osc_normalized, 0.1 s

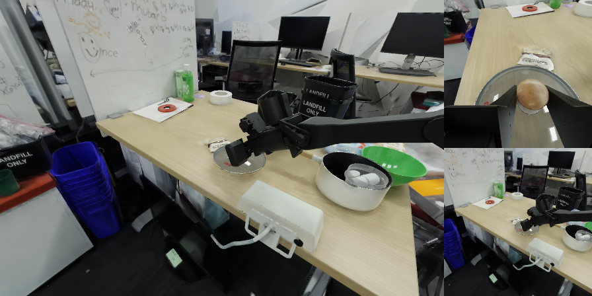R 664 215 74, 78 26 -56, 32 -95 0, 31. Camera 223 467 395, 77 -34 -54, -39 -92 2

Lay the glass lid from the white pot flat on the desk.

[-0.004, 0.002, -0.002, 0.000, 0.000, 0.000, 1.00]
